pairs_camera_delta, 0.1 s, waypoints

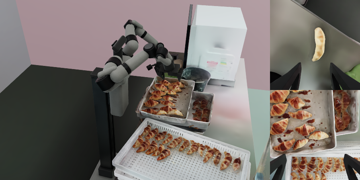R 206 -63 1533, 23 64 73, 91 13 -40, 89. L 202 -120 2269, 1 84 54, -26 -52 82, 44. Base. Camera 1318, 0 -83 -56

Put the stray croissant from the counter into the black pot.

R: position x=+0 y=+0 z=+0 rotation rx=+0.0 ry=+0.7 rz=+0.3 | L: position x=+3 y=+9 z=+9 grip=+1 | base forward=+0 left=+0 turn_left=-0.1
